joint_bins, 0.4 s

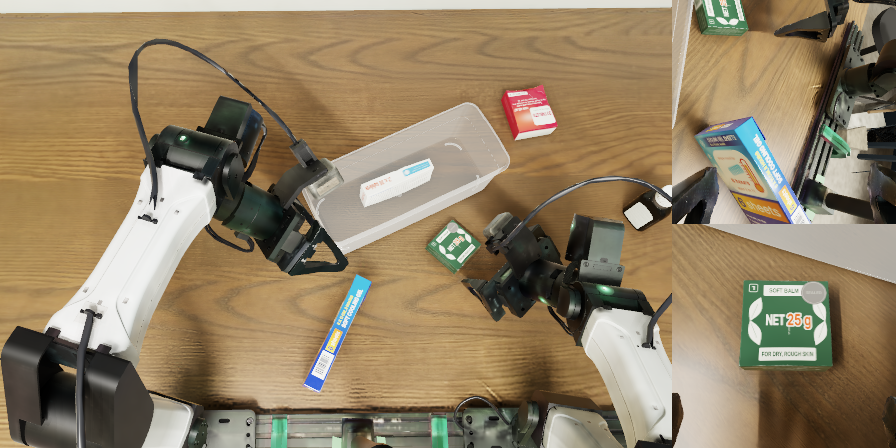R joints -9 66 26 -23 -32 -48, 245 -203 69, 45 45 -77, 70 -71 -1, 92. L joints -18 91 75 -73 52 31, 227 45 211, -22 -75 -62, -65 -37 67, 70. Camera 25 34 900, 32 0 -95, -1 -100 0

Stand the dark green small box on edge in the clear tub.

141 149 123 150 133 139 250 128 128 128 128 128 128 190
